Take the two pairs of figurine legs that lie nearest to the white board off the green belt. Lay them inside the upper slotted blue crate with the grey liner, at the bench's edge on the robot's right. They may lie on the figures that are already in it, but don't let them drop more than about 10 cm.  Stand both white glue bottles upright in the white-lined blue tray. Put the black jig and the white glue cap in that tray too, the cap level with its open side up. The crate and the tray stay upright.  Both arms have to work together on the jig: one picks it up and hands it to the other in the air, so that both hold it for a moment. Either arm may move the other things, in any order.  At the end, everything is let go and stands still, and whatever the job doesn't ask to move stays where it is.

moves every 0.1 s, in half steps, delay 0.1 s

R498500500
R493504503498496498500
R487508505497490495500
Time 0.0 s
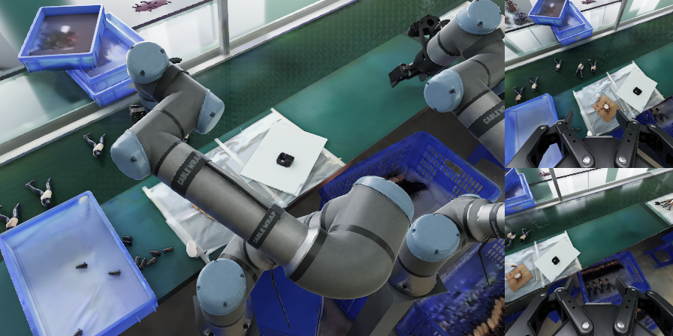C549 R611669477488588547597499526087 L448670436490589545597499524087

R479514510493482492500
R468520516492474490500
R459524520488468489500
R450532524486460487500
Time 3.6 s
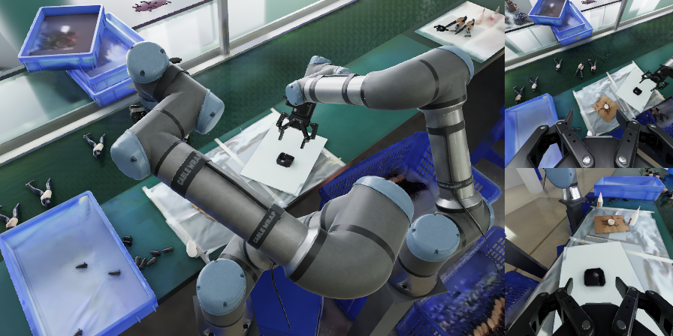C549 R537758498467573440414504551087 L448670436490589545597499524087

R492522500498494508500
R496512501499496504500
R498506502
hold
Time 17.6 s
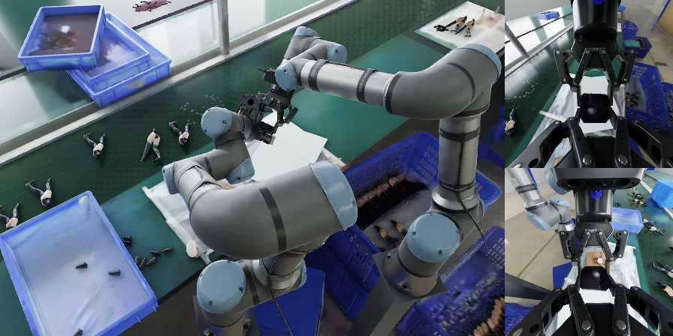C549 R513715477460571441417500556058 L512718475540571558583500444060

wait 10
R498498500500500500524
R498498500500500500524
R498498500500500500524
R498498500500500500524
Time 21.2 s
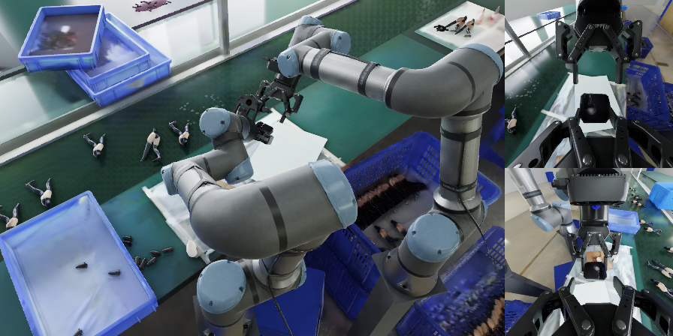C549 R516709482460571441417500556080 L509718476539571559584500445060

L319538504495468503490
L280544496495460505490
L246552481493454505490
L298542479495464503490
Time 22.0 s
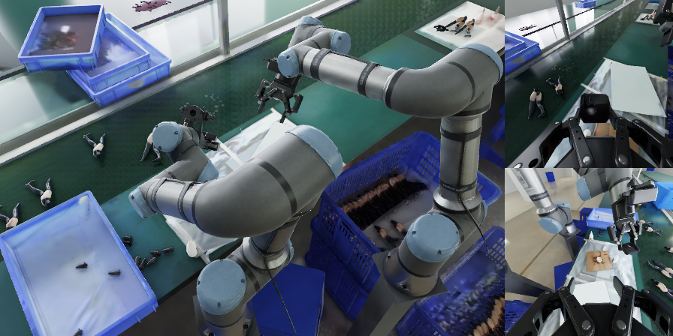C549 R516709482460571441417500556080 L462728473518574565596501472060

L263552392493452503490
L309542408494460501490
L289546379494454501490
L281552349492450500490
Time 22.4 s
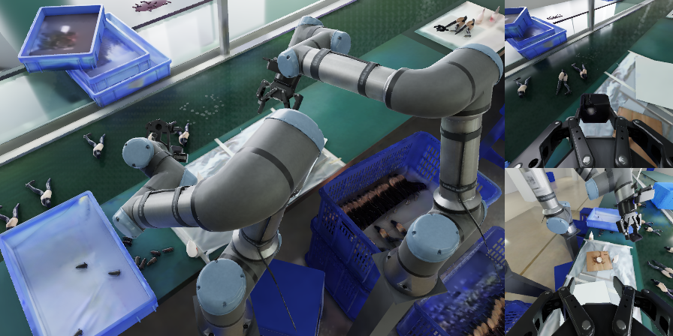C549 R516709482460571441417500556080 L435733462505576565599502490060

L325542373494460499490
L315548340494454499490
L315550313494450499490
L357540347494460499490
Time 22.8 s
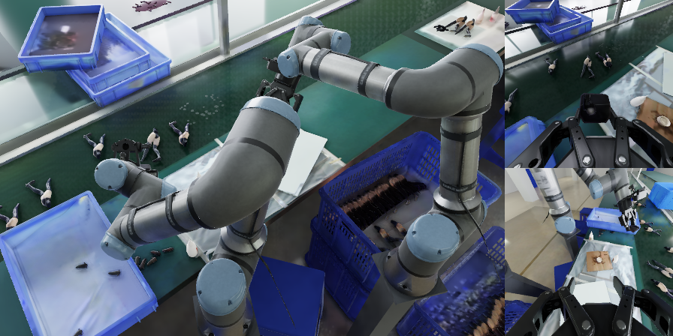C549 R516709482460571441417500556080 L412738446493578562600502509060

L353544317495456497490
L361548297495452497490
L363552270495448497490
L396542314497458497490
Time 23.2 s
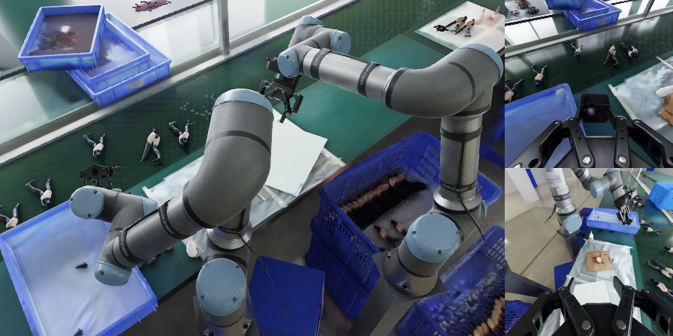C549 R516709482460571441417500556080 L390744421480579557595502530060

L411542305497458497490
L425540304497458495490
L434540294497456495490
L446540294497458495490
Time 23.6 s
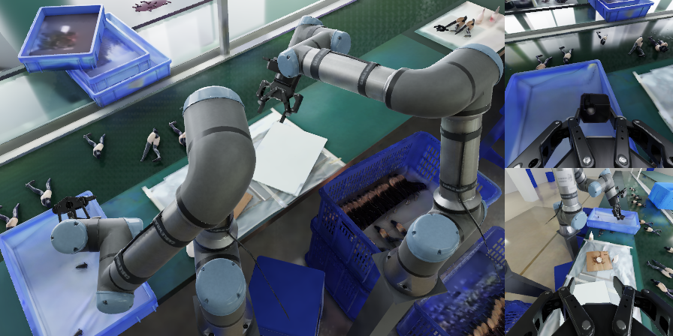C549 R516709482460571441417500556080 L380749400472580553589501545060

L459536309497460495490
L474532335499466496490
L484526366498472498490
L492518404500480498490
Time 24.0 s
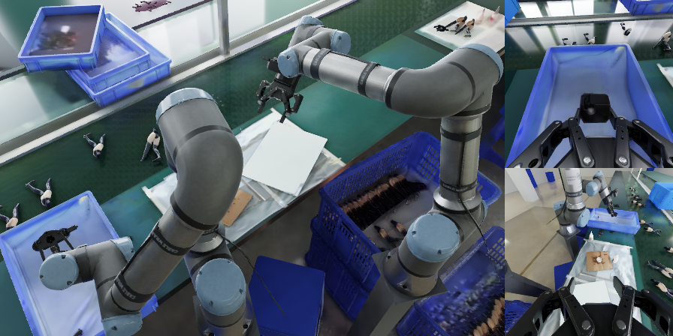C549 R516709482460571441417500556080 L374753377465582546580500559060

L497512438500488498490
L499508465500494498490
L499504484
L500502492
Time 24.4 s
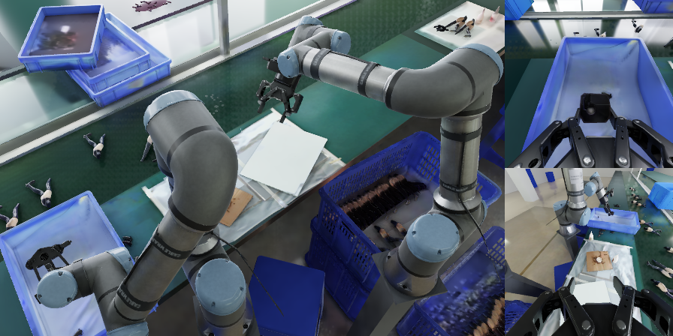C549 R516709482460571441417500556080 L374755368463582544576500564060

hold
hold
hold
hold
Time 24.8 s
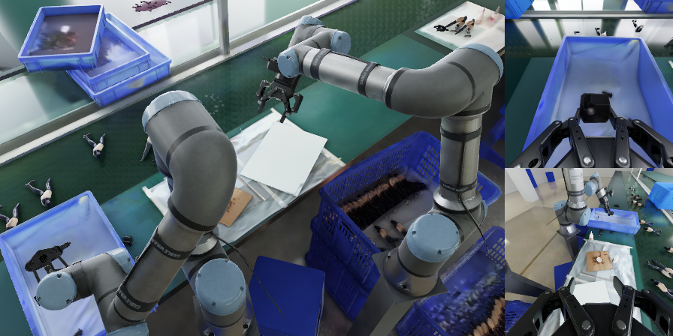C549 R516709482460571441417500556080 L374755367463582544576500565060

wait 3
L502512502
L502524502
L502536502
L502544502
L502548502
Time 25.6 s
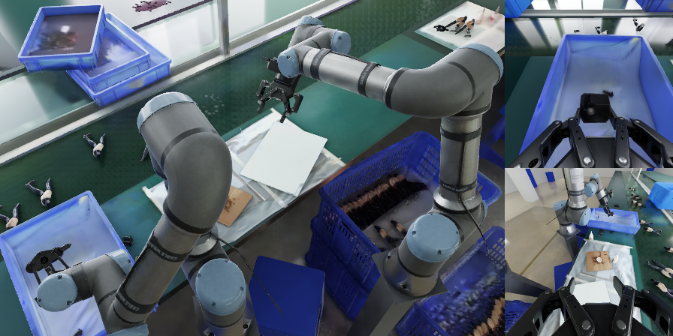C549 R516709482460571441417500556080 L373757367463582544576500565060

L502544502
L502544502
L502546502
L502546500
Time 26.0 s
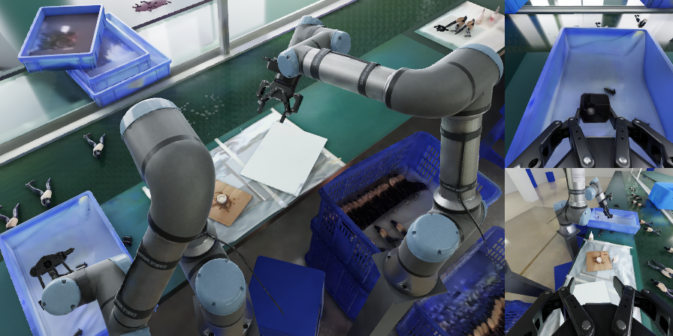C549 R516709482460571441417500556080 L373762367463582544576500565060

L502544500
L502536500
L502528500
L502522500
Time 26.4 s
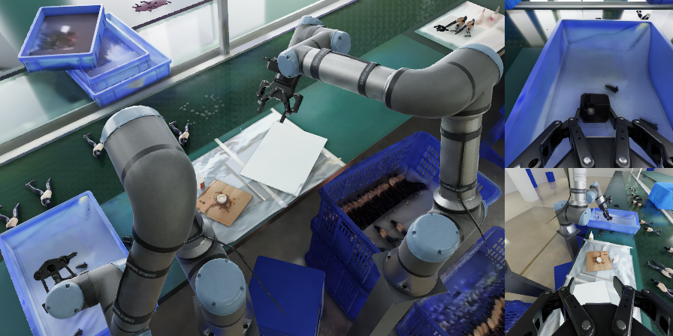C549 R516709482460571441417500556080 L373768367463582544576500565060

L502516500
L502512502
L500510502
L500506500500500500522
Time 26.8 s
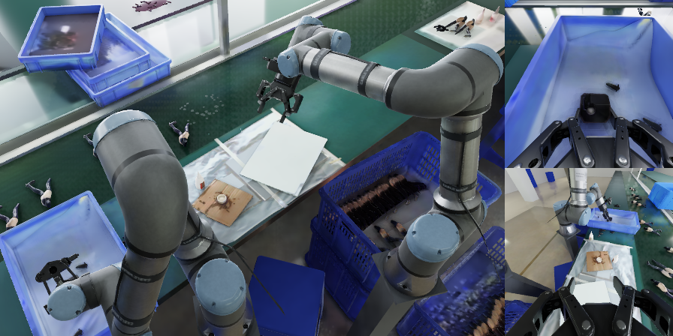C549 R516709482460571441417500556080 L374770367463582544576500565060

L502504500500500500522
L502502502500500500522
L502502502500500500522
L502490502500500500517
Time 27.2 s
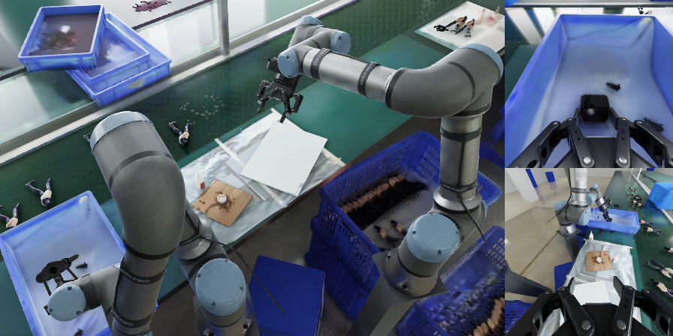C549 R516709482460571441417500556080 L373770367463582544576500565072

L502478500
L500466500
L500456500
L498450500
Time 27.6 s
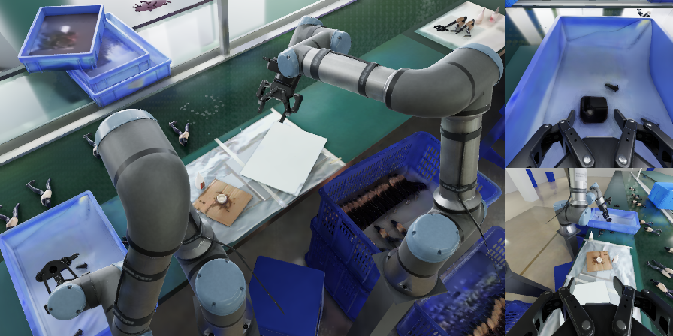C549 R516709482460571441417500556080 L374769367463582544576499565082

L498448500
L498452500
L498452500
L498452500
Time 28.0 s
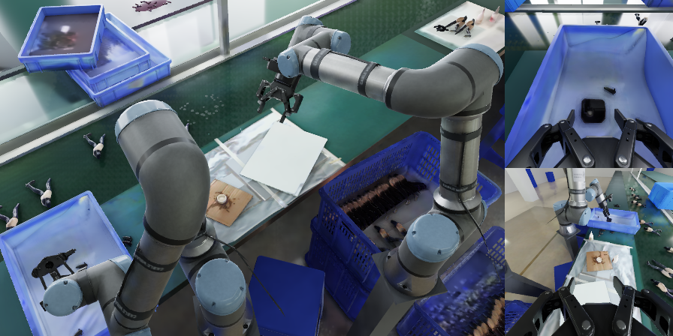C549 R516709482460571441417500556080 L374763367463582544576499565082

L498450498
L500448498
L500448498
L500446500
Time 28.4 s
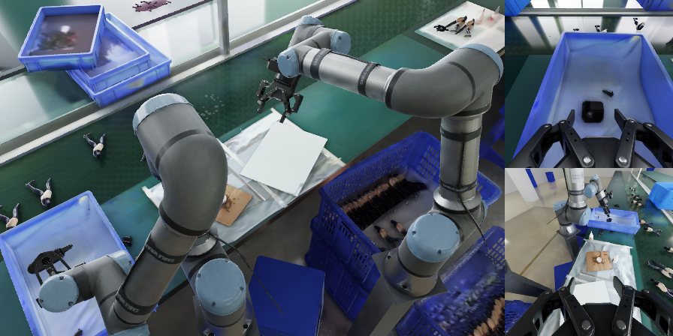C549 R516709482460571441417500556080 L374757367463582544576499565082

L498446500
L498456500
L498458500
L498456500
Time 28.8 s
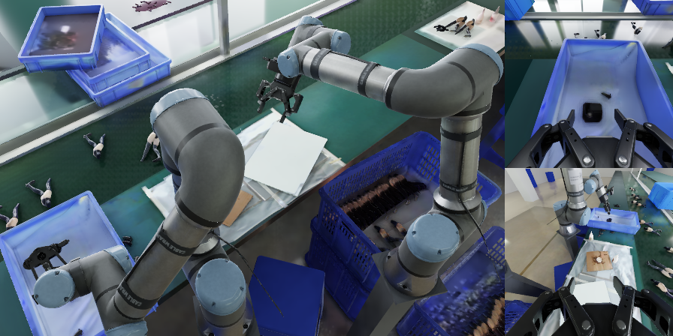C549 R516709482460571441417500556080 L374752367463582544576499565082

L498454500
L500450500
L500448500
L500456500
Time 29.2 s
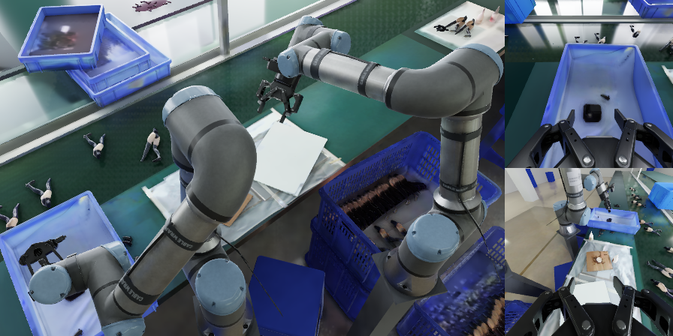C549 R516709482460571441417500556080 L374747367463582544576499565082

L500468498
L498478498
L498486498
L498492498
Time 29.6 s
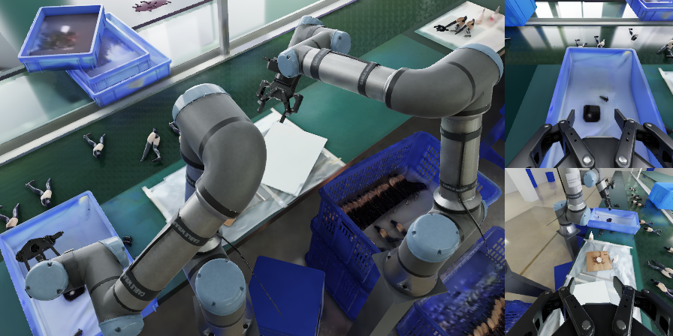C549 R516709482460571441417500556080 L374743367463582544576499565082

L498494500
L498496500
hold
hold
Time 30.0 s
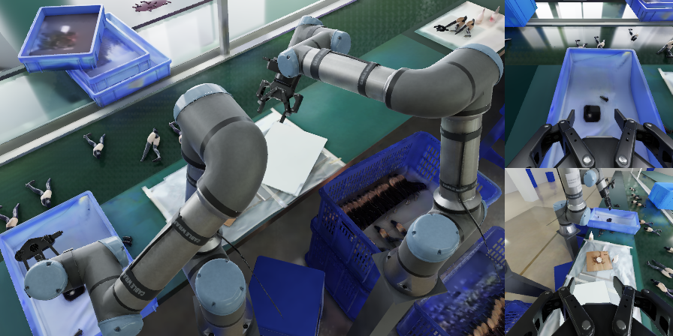C549 R516709482460571441417500556080 L374742367463582544576499565082

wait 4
L507502508
L519506527500500492500
L539512557498502481500
L567522590496502469500
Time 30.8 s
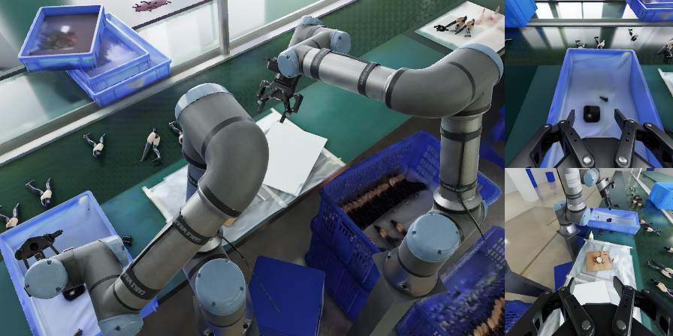C549 R516709482460571441417500556080 L374742368464582544576499565082

L599528621493504458500
L632530641489506448500
L664530652480506442500
L693528650470506438500
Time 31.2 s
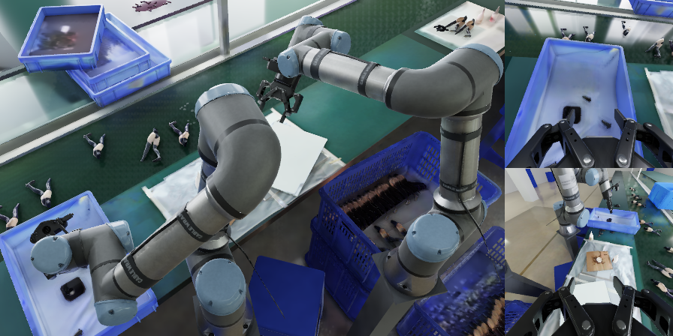C549 R516709482460571441417500556080 L385745381479588542576488564082

L718524637460506440500
L734518613451506444500
L741510586443508451500
L738502555439508460500
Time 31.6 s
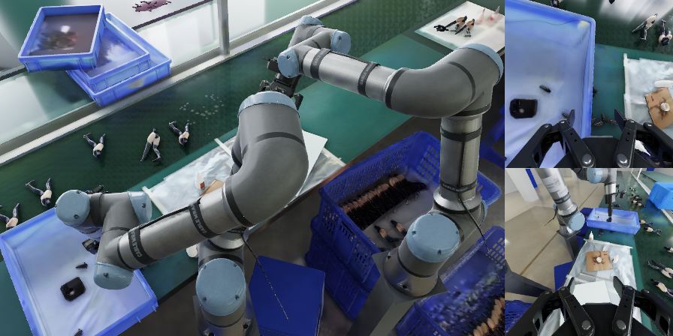C549 R516709482460571441417500556080 L410748399503596529573478564082

L725492528436510472500
L706486503436510482500
L679482485440510491500
L648480476447510499500
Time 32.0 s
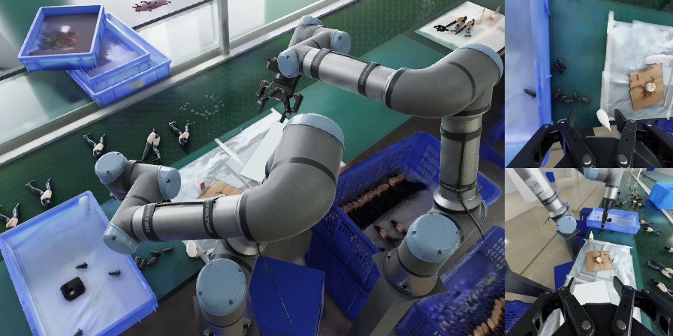C549 R516709482460571441417500556080 L440748404519598500573486566082

L615480471456508503500
L581484476469506504500
L549488482481504504500
L527494489489502502500
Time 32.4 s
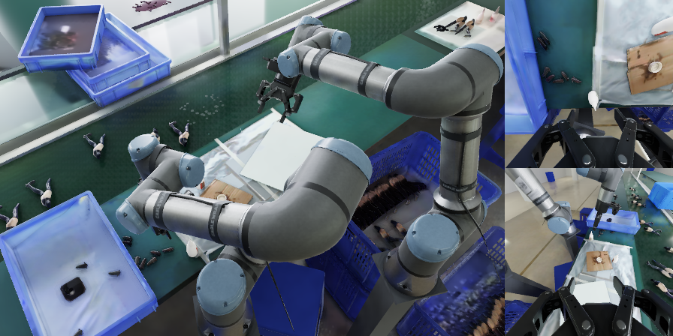C549 R516709482460571441417500556080 L453746401518597484575497566082

L513496495
L507498497
hold
hold
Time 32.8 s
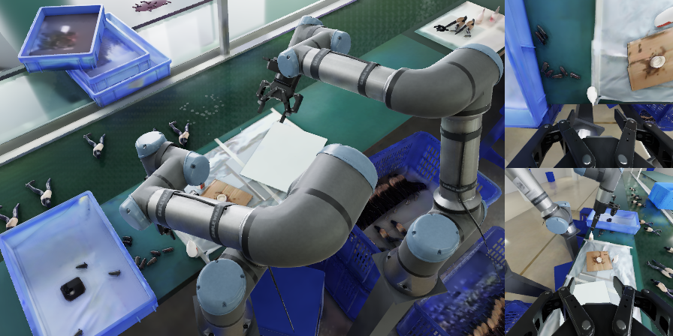C549 R516709482460571441417500556080 L455745400517597481576500565082

hold
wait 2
L500500502500500500478
L499500504500500500478
L499502504500500500478
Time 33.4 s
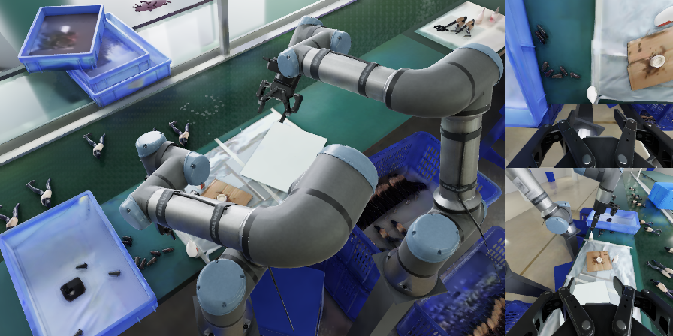C549 R516709482460571441417500556080 L455745400517597480576500565082

hold
L500502502500500500492
hold
hold
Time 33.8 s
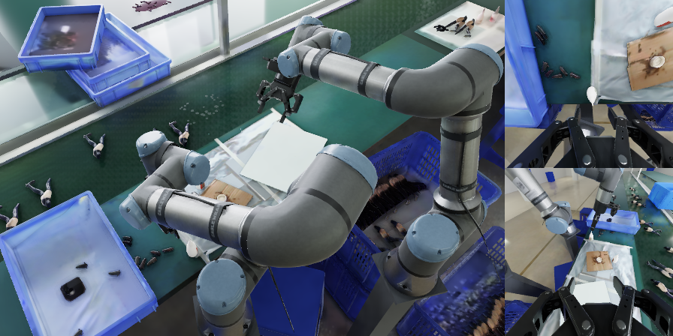C549 R516709482460571441417500556080 L455745401517597480576500565060

hold
L502516500
L505544497
L507558495
L508552493
L505538495
L503522497
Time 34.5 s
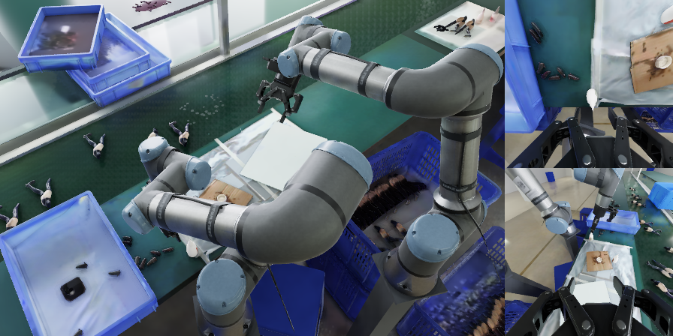C549 R516709482460571441417500556080 L455750401517597481576500565060

L503512497
L500506498
hold
hold
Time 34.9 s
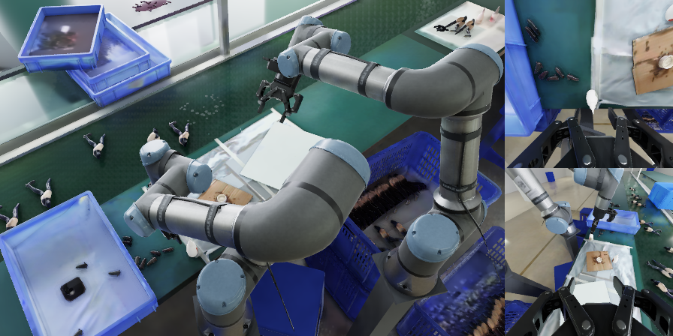C549 R516709482460571441417500556080 L456752400517597481576500565060

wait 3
L500510498
L502522498
L503534497
L503542497
L503546497
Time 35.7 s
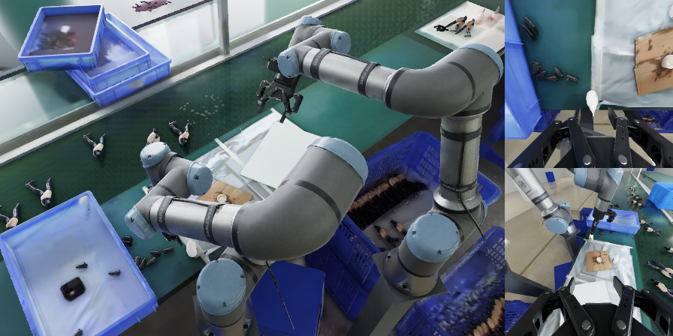C549 R516709482460571441417500556080 L456755400517597480576500565060

L503542497
L503544497
L503544497
L501546496
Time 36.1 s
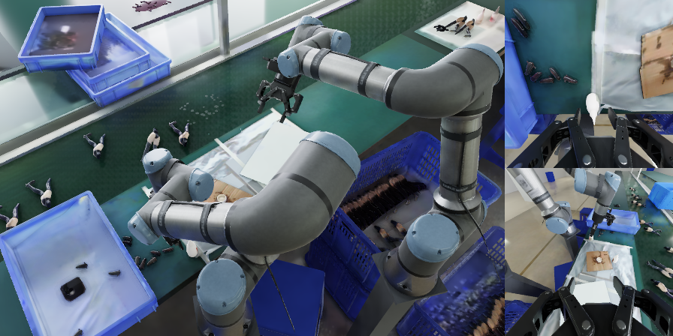C549 R516709482460571441417500556080 L456760399517597480576500565060

L501544496
L501536496
L501526496
L500518498
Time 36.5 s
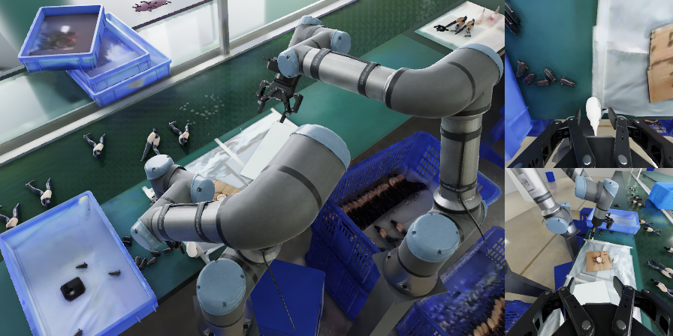C549 R516709482460571441417500556080 L456765399517597480576500565060

L500510498
L500506500500500500460
L500502500500500500460
L500500500500500500460
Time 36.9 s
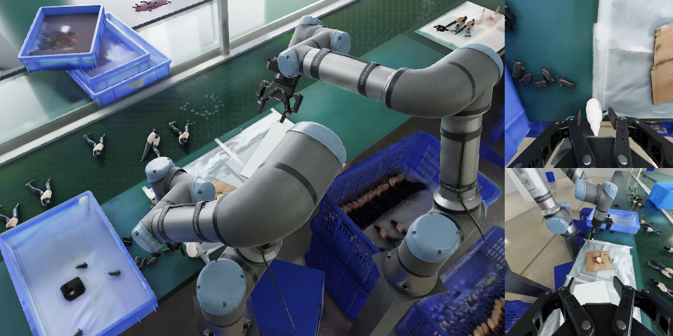C549 R516709482460571441417500556080 L457767399517597480576500565060

hold
L500500500500500500460
L500500500500500500468
L500500500500500500472
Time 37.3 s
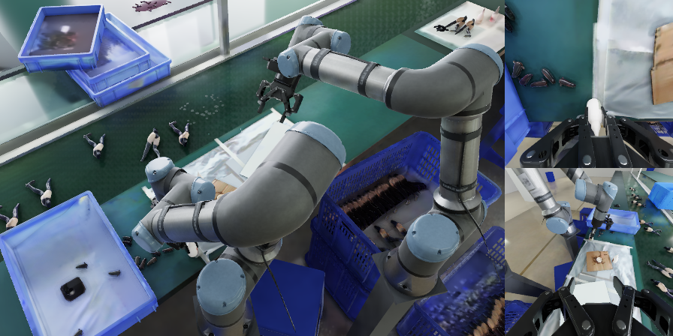C549 R516709482460571441417500556080 L457767399517597480576500565028

L500500500500500500472
L500488500500500500472
L500476500
L500464500
L500456502
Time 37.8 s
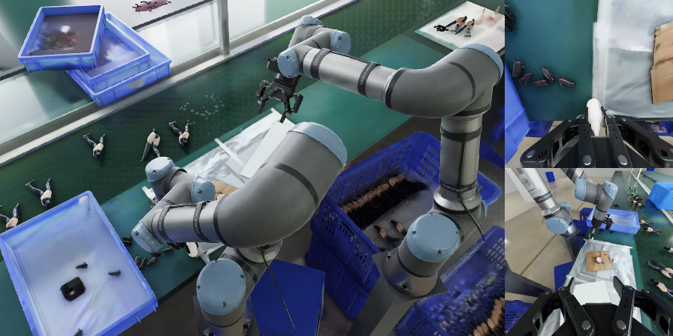C549 R516709482460571441417500556080 L457766399517596480576500565028

L500452502
L500460502
L500458502
L500458502
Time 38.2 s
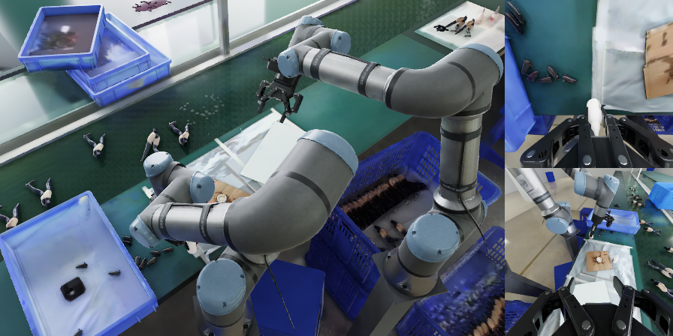C549 R516709482460571441417500556080 L457761399517596480576500565028

L498454502
L498458502
L498468502
L500478502
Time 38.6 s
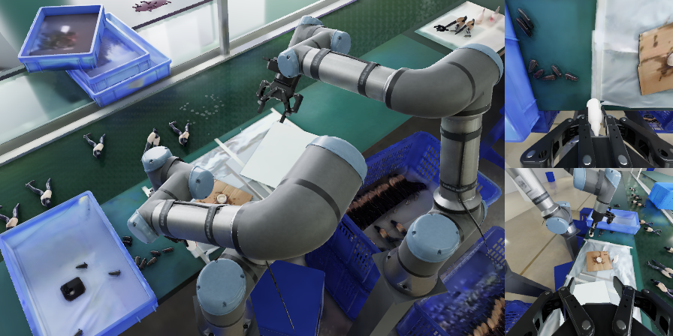C549 R516709482460571441417500556080 L457756399517596480576500565028

L500488502
L500492500
L500496500
hold
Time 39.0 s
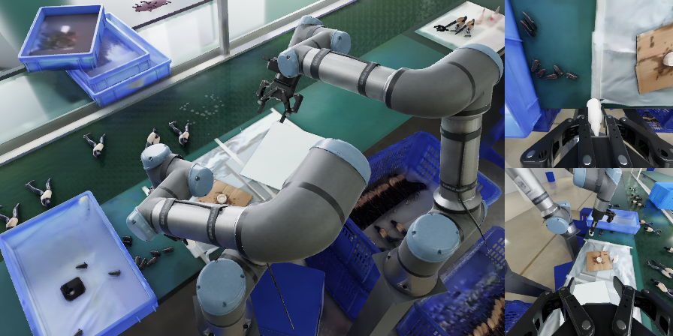C549 R516709482460571441417500556080 L457754399517596480576500565028

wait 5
L489496504
L462484514500494500490
L418468528500488500490
L365452541500480500490
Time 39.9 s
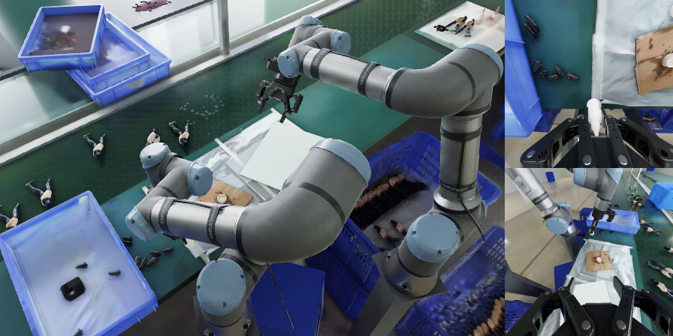C549 R516709482460571441417500556080 L455753399517597481576500566028

L307440551500472500490
L254436552500464500490
L295452540500472500490
L263458529500468500490
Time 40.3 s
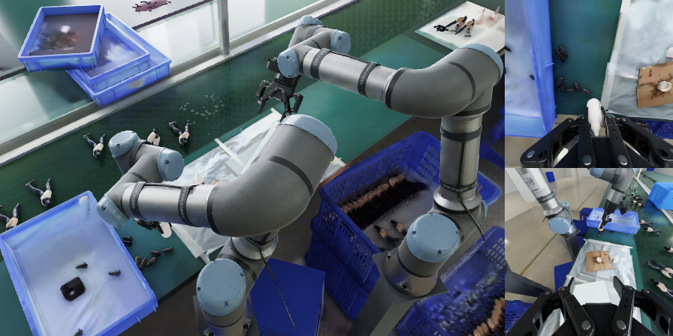C549 R516709482460571441417500556080 L435746405519597483568500573028

L233470515500464500490
L284480507500470500490
L250490494500466500490
L233504476498464500490
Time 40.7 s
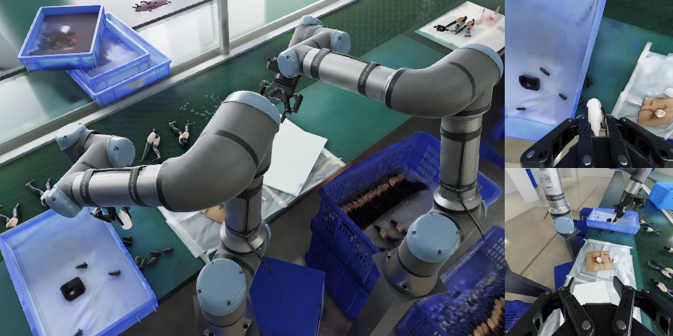C549 R516709482460571441417500556080 L406742408521597485558500582028

L285506474498472498490
L269518459500470498490
L272530445500470498490
L274538435500470500490
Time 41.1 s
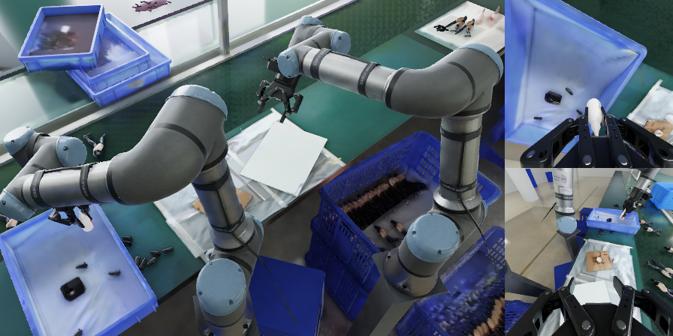C549 R516709482460571441417500556080 L377742405523597488547500588028

L297542434500472500490
L343536442500478500490
L396528459500484500490
L440518475500490500490
